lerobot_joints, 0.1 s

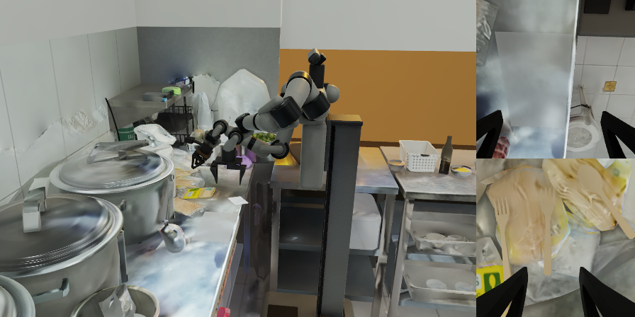R joints 5 -14 -3 -116 -6 82 12, 530 -137 97, 54 -7 -84, -11 -99 1, 46. L joints -54 74 -74 -141 -7 58 -58, 307 196 168, 1 2 -100, -100 -4 -1, 89. Camera 19 1730 833, 15 -93 -34, -99 -16 0
{"right_j1.pos": 4.6, "right_j2.pos": -14.1, "right_j3.pos": -2.8, "right_j4.pos": -115.6, "right_j5.pos": -5.7, "right_j6.pos": 81.7, "right_j7.pos": 12.1, "right_grip.pos": 51, "left_j1.pos": -54.2, "left_j2.pos": 73.7, "left_j3.pos": -73.8, "left_j4.pos": -141.1, "left_j5.pos": -6.8, "left_j6.pos": 58.3, "left_j7.pos": -57.6, "left_grip.pos": 99}

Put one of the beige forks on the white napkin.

{"right_j1.pos": 5.7, "right_j2.pos": -14.8, "right_j3.pos": -3.3, "right_j4.pos": -116.1, "right_j5.pos": -8.7, "right_j6.pos": 82.0, "right_j7.pos": 9.5, "right_grip.pos": 51, "left_j1.pos": -54.2, "left_j2.pos": 73.7, "left_j3.pos": -73.8, "left_j4.pos": -141.1, "left_j5.pos": -6.8, "left_j6.pos": 58.3, "left_j7.pos": -57.6, "left_grip.pos": 99}
